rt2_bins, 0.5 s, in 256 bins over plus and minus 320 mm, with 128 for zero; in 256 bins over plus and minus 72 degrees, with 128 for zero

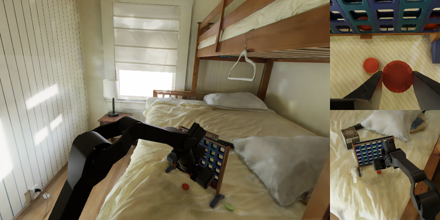R 495 -158 101, 51 -14 -85, -35 -93 -6, 28. Camera -36 -271 536, 86 41 -31, 44 -90 6

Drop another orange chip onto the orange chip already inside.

0 136 106 165 136 99 104 190
